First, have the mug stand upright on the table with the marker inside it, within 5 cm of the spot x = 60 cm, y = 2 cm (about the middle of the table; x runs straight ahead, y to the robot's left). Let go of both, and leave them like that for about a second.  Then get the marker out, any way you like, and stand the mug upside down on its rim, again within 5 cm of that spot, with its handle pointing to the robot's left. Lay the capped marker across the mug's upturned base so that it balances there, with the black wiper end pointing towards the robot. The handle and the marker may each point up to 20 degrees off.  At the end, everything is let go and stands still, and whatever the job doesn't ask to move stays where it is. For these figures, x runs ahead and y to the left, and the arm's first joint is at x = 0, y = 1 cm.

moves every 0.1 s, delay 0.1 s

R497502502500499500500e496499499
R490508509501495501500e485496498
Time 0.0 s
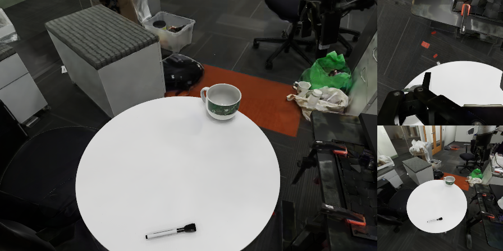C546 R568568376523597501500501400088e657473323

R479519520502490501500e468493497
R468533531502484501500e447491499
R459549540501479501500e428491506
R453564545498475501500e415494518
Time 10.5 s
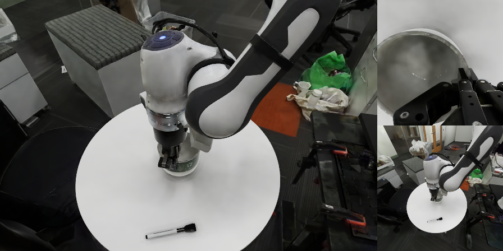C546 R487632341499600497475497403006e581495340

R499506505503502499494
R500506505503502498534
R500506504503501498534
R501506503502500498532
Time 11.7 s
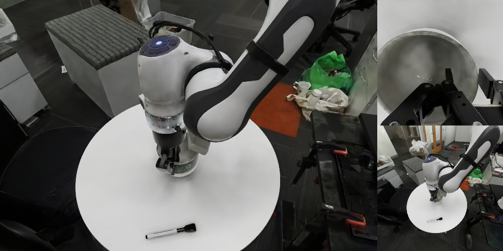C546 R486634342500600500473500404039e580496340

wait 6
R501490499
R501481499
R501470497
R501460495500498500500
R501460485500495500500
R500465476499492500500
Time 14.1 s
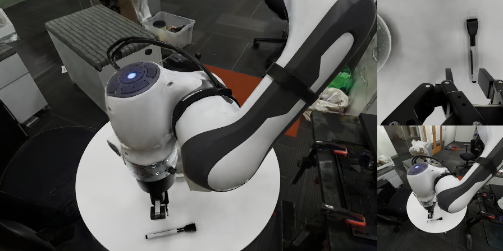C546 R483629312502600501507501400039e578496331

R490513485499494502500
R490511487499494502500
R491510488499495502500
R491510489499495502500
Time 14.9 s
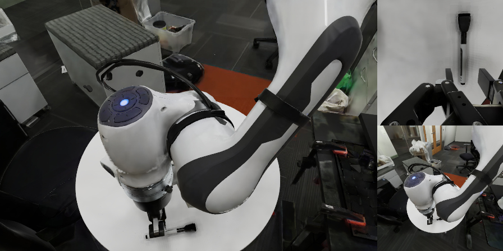C546 R481634306502600501514501401039e574500330

R493504495499497503500
R493503496499498503500
R494503496499498502500
R495504496499498502500
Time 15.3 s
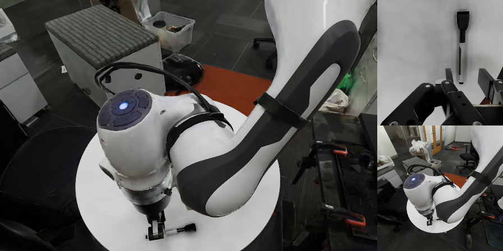C546 R480634305502600501515501401039e573501329

R496504497
R497503498
R498501500
hold
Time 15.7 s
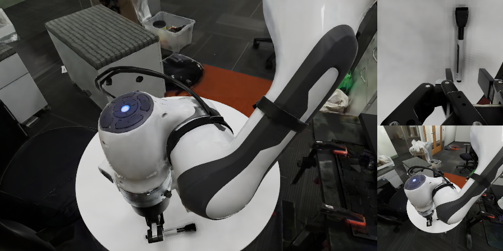C546 R479635304500600500516500401039e573501329

hold
hold
hold
hold
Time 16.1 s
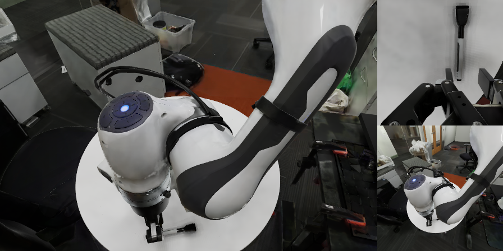C546 R479635304500600500516500401039e573502329

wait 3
R503514499
R505529498
R505532497
R504533498
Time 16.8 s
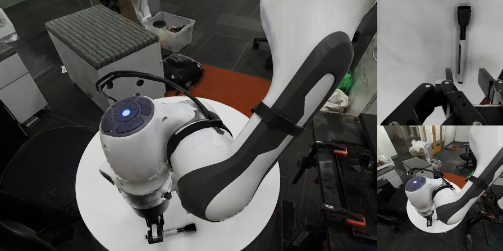C546 R479638304500600500517500401039e572503329

R503529499
R500520500
R499513500
R497507499
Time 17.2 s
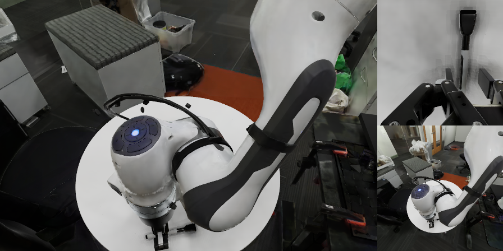C546 R481647304501600500518500402039e569507329

R497504499
R497502499
R498502499
R498502499
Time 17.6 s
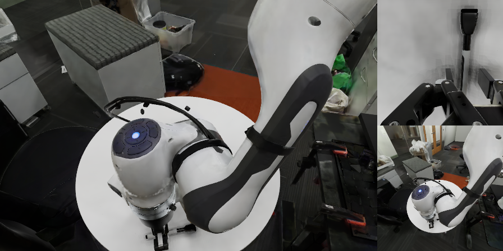C546 R481647304501600500518500402039e568508329

R499503499
R499502499
R499502499
R499501500500501500460
R500500500500500500460
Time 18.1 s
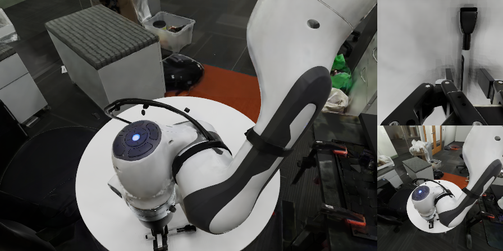C546 R480648304500600500517500401037e568508329

R500500500500500500464
R500500500500500500475
R501500500500500500485
R501500500500500500491
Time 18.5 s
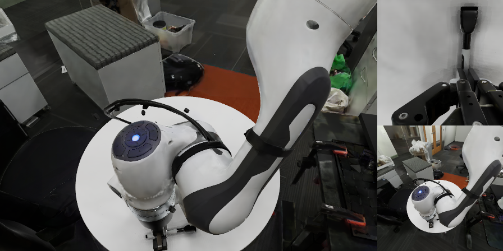C546 R480648304500600500516500401009e568508329

R501486500500500500491
R501472500500500500491
R501455500
R504441500
R508436500
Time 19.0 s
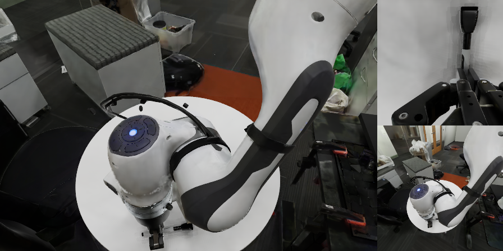C546 R478643304498600501516501401009e569506328

R512436500499500497491
R515454500498500497491
R518472500498499497491
R519487500498498496491
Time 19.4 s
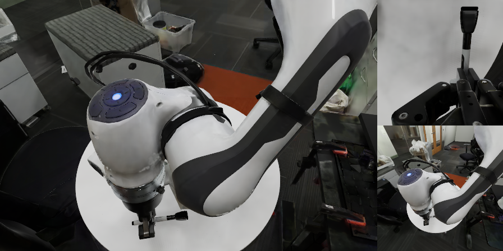C546 R476628304497600502515502401009e575499328

R519495500498498496491
R517496499497498496491
R515495499497498496491
R512494500498499497491
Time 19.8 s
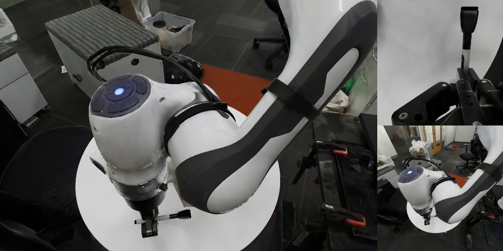C546 R478627304498600501515501401009e576498328

R508493501
R505495500
R503497499
hold
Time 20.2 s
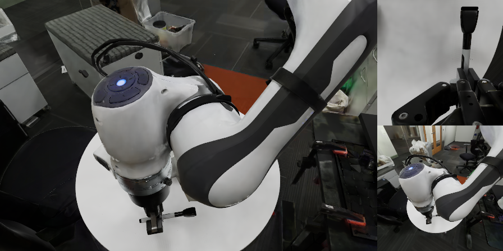C546 R480626304500600500516500401009e577496329

hold
R498502500
R497502500
R497502500
R497502500
R497502500
R497502500
R497502500
R498498508500505502491
R498495517500511504491
R499491528500518507491
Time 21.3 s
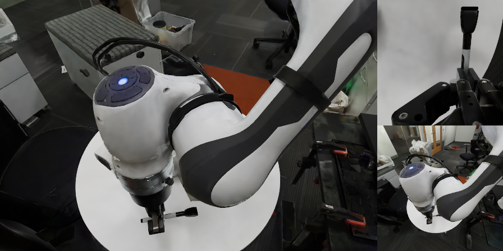C546 R481625305500600500515500401009e578495329

R502486535500523509491
R506483539501525510491
R509480540501526510491
R511480539502527510491
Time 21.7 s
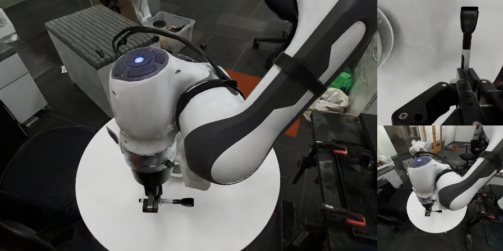C546 R479623315493600500494500400009e581493331

R512481537502527510491
R512482537503527510491
R511483537503526510491
R510484537505526509491
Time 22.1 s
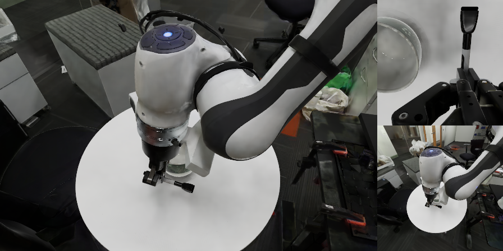C546 R480620325487599504471500404009e585489331

R510484538506526509491
R509485538506526509491
R509485537506526510491
R508486537507526509491
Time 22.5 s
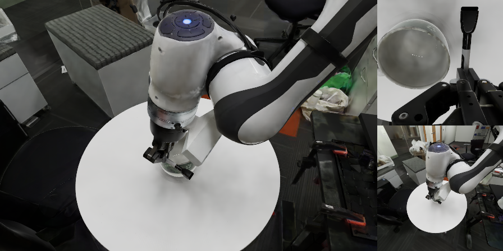C546 R482616339481597513444501417009e589486330

R508486537507526509491
R508487536507526508491
R507488536508526508491
R508490535508525507491
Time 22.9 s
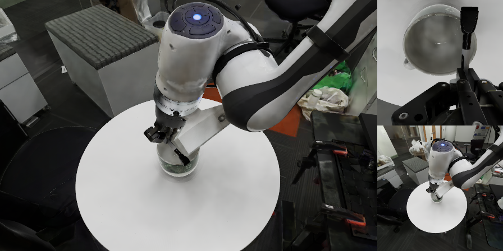C546 R483613351480595525424501435009e591485328

R508491535509525506491
R508498530510522506491
R506504526513520507491
R504520514516515508491
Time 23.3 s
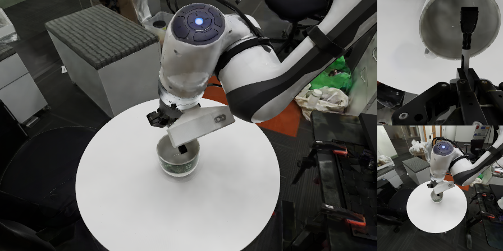C546 R486612362482591537410500456009e591485326

R503533503518510508491
R502535497515506506491
R501534493513503505491
R498528495512501505491
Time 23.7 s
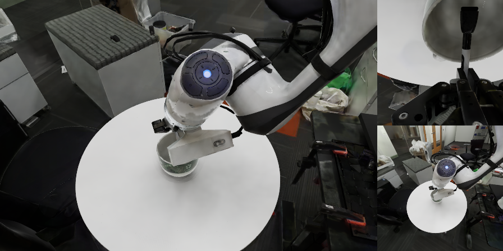C546 R488619363481583552406500466009e586488321

R496521498511500505491
R495517499510499504491
R494514499509499504491
R494512499506499503491
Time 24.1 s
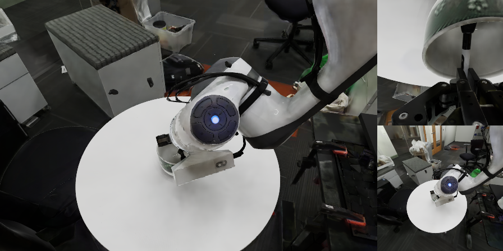C546 R489626362480578560406501467009e582492316

R495511499505499502491
R495510499503499502491
R495509499503499502491
R495508499502499501491
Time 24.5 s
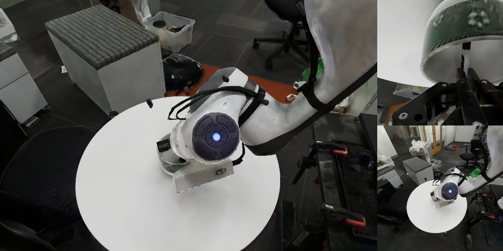C546 R489629361479576562405501467009e580494314

R495507499502498501491
R495505499502498501491
R496504499
R496503499
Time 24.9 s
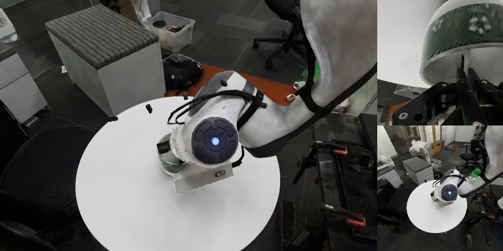C546 R489630362479576562405501468009e579495313

R495503499
R495502498502498502519
R496502498501499501519
R497502499501499501518
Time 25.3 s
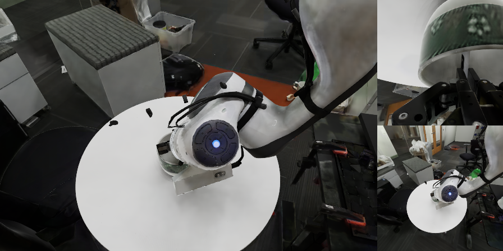C546 R488631361478575563406501467014e579496313

R498502500500499501509
hold
hold
hold
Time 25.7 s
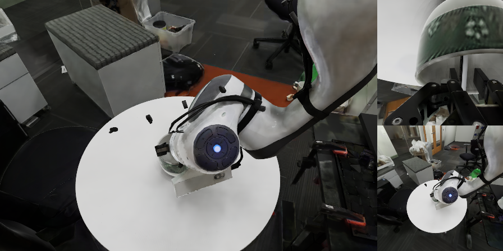C546 R488631362477574564406500466028e578497312

hold
R502494494494500498500
R504488490489500496500
R507480486483500493500
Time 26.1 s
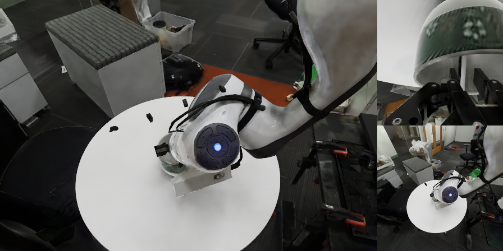C546 R487631361477575562406499466028e579496313

R510472483479500491500
R513467482478500491500
R516467481478499491500
R517475484485498493500
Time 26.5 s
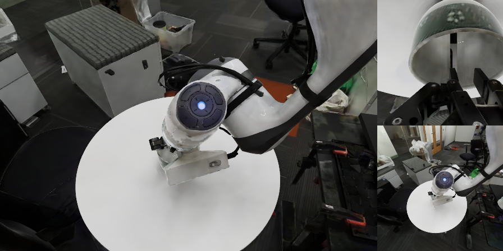C546 R486626358482586548405499467028e582492319

R517484488491498495500
R517492491495499495500
R516497491496499496500
R515497493497500496500
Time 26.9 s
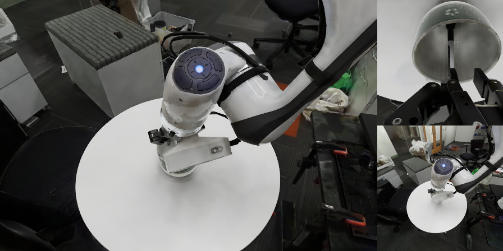C546 R487622356483590541406498466028e586488323

R513496495498500496500
R511494497498500497500
R508494498
R505496499
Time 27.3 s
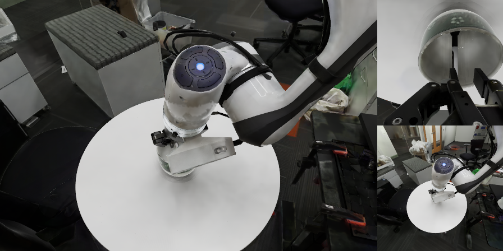C546 R489622354485591539406499466028e587488324

R503498500
hold
R499502500
R498502500
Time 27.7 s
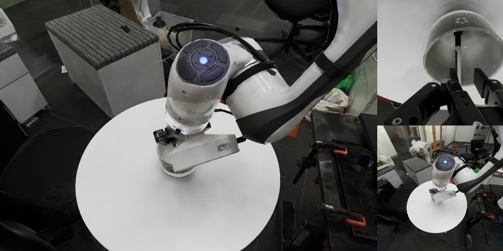C546 R491621354486591538406500466028e589486324

R498502500
R498502500
R498502500
R498502500
R498502500
R498502500
R497516505
R496530510500502500500
R494541515
R490540516
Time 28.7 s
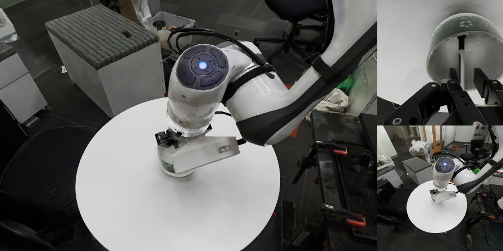C546 R492624355488592538406502466028e587488324

R487534516
R487523512501501503500
R487513509501500503500
R488506506501500503500
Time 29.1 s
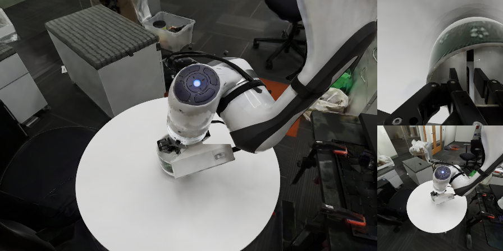C546 R492634358490592537405503468028e581493325

R490502505501500503500
R491501504501500503500
R492501504501500503500
R493501504501500503472
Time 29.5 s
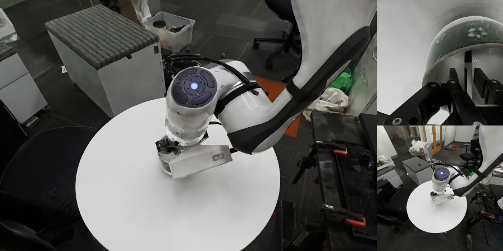C546 R491635358490592538405503468028e580494325

R493502504501500503472
R494502504501500503476
R495501503501500502486
R497501502501500501491
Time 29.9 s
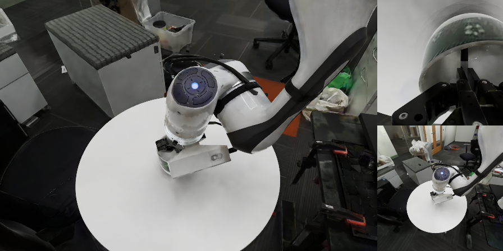C546 R490635359488592538405501468009e579494325

R499501501501499500491
R499486501501499500491
R499471502
R499450505
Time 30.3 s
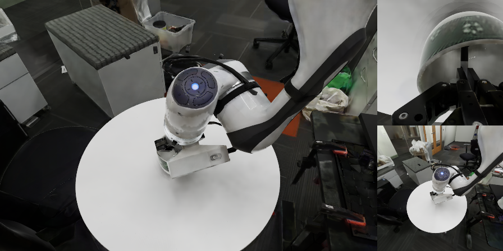C546 R488634359487591539405500468009e580494325

R501431507
R505424507
R508425505498500497491
R512447500497500497491
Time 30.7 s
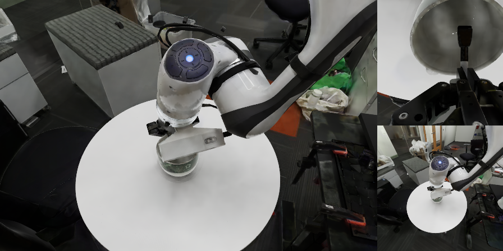C546 R485619363484590541405498468009e585489325

R514469496497500496491
R516487493497499496491
R517496492497499496491
R516498492497499496491
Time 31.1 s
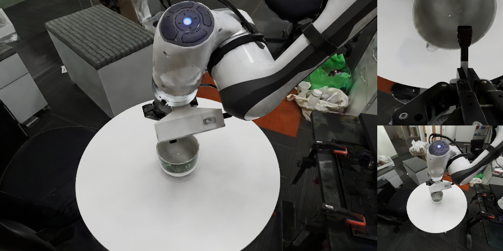C546 R484610364484590541405498468009e590485326

R515496493497499496491
R512494494498499497491
R509493496
R506494498
